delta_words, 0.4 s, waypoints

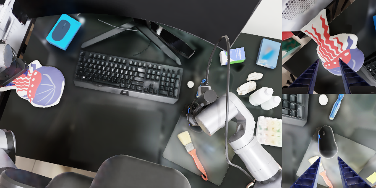R 225 1033 169, 2 99 16, 100 -2 4, 45. L -456 995 316, -12 99 10, 77 3 63, 53. Camera 1121, 0 97 25, 100 0 0

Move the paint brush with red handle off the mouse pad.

R left 18 up 2 near 108 tipnear 8 ccw 19 open 6 L right 42 up 2 near 26 tipnear 7 cw 24 tipright 6 close 9
